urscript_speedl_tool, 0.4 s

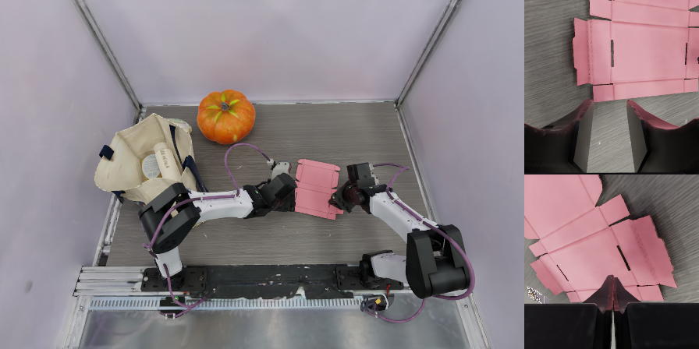R 229 917 423, -13 88 46, 66 43 -62, 0. L 73 904 413, 41 73 55, 91 -33 -24, 37. Camera 962, -2 87 50, 100 2 0

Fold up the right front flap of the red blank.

speedl(in_tool([-0.016, -0.023, 0.013, 0.32, 0.00, -0.59]), a=5) # right
rq_move(255) # right
speedl(in_tool([-0.008, 0.001, 0.006, 0.00, 0.00, 0.00]), a=5) # left
rq_move(151) # left
